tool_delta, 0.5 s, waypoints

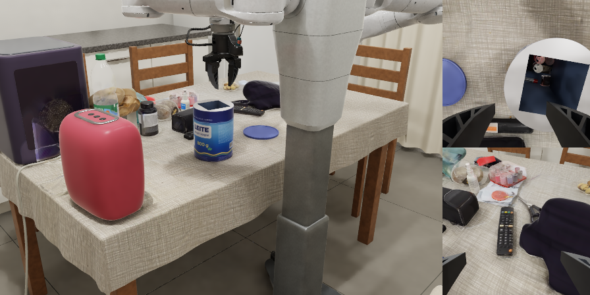R 282 369 1697, -75 58 32, 40 1 92, 89. L 5 348 1354, 1 100 1, -77 1 -64, 60. Camera 577, 0 39 92, 100 0 0

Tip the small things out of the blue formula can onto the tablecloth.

L517495570499500520499
